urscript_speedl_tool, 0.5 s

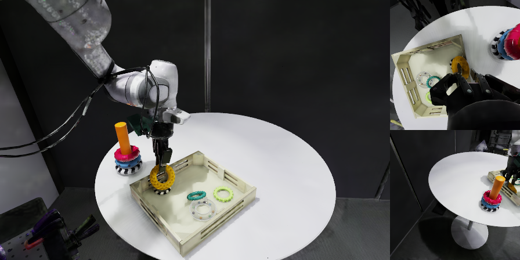R -128 491 629, -10 98 -18, -45 12 89, 35. Camera 568, -1 49 87, 100 2 0

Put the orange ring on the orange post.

speedl(in_tool([-0.002, 0.000, -0.001, 0.00, 0.00, 0.00]), a=5)
rq_move(151)
